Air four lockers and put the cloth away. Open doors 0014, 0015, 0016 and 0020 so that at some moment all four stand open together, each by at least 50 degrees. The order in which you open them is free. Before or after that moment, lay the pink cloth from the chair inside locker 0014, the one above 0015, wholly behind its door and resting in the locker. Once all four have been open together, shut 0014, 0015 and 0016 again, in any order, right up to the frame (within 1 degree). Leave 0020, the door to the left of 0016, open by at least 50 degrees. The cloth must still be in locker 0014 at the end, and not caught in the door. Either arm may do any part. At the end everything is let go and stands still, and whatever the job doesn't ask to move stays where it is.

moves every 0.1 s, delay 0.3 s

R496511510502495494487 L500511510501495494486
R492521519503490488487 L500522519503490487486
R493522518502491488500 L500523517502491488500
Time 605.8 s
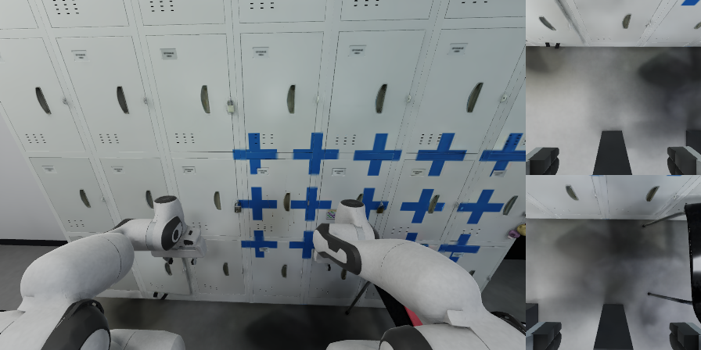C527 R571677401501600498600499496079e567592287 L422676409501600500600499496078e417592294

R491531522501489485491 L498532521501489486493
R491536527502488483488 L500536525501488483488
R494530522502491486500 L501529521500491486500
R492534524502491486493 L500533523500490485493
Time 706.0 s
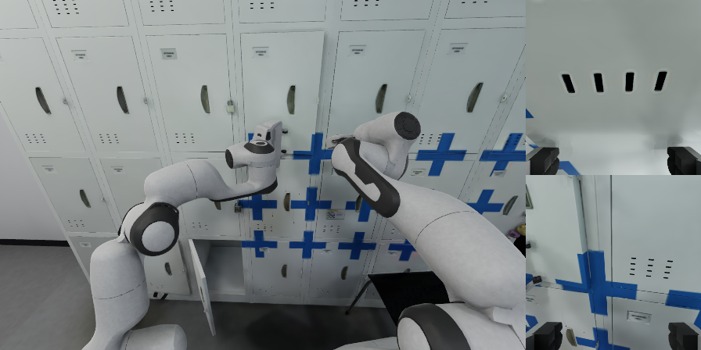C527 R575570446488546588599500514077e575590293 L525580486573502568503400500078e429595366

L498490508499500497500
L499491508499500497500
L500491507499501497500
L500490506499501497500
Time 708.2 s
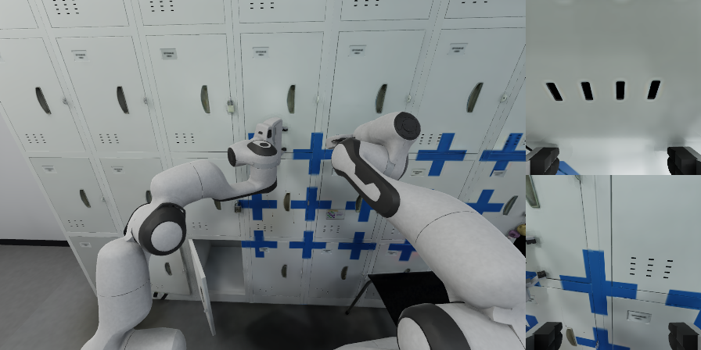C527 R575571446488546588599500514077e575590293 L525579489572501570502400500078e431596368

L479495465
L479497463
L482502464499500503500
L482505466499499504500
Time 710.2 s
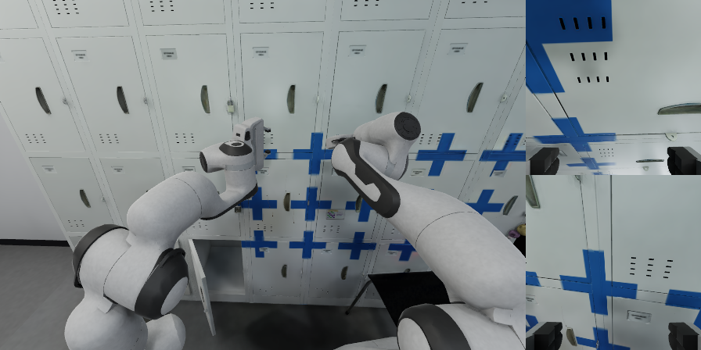C527 R575570446488546588599500514077e575590293 L507573467573500568502400498078e440588327

L499501494
L499500496
hold
L499500502
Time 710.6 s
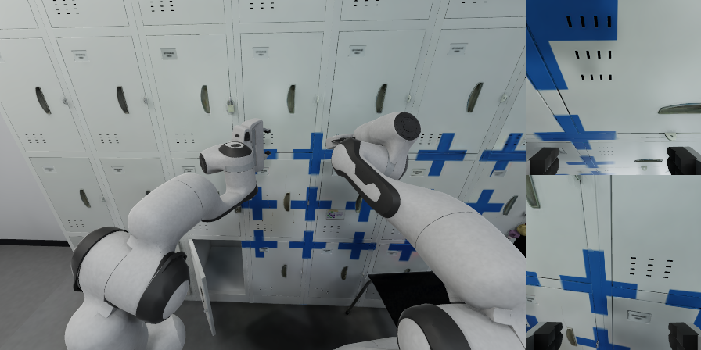C527 R575571446488546588599500514077e575590293 L507574466573500568500400500078e441588325

L499500503
L500500503
L501500502
L502500501
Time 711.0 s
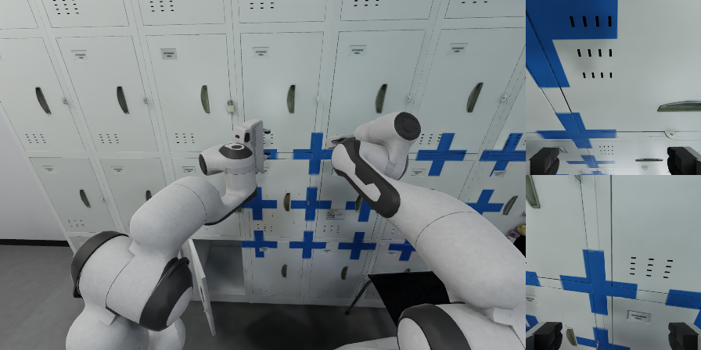C527 R575571446488546588599500514077e575590293 L507574465572500569500400500078e442588322

L503500501
L503500501
L502500501
L502499502
L501499502
L500499502
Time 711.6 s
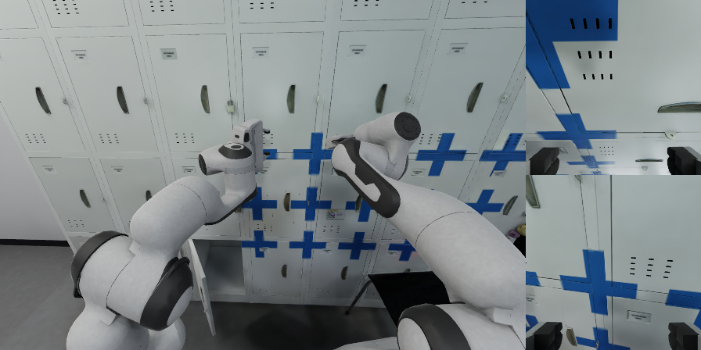C527 R575571446488546588599500514077e575590293 L507574465572500569500400500078e443588323

L500499502
L500499502
L500499502
L500499502
L500499502
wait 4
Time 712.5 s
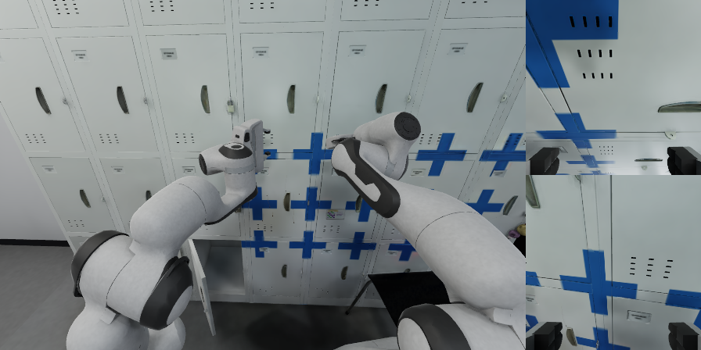C527 R575571446488546588599500514077e575590293 L507574465573500569500400500078e442588323

hold
hold
hold
hold
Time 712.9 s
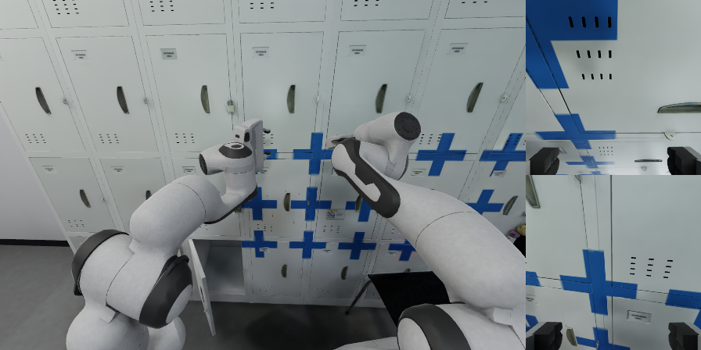C527 R575571446488546588599500514077e575590293 L507574465572500569500400500078e442588323

done
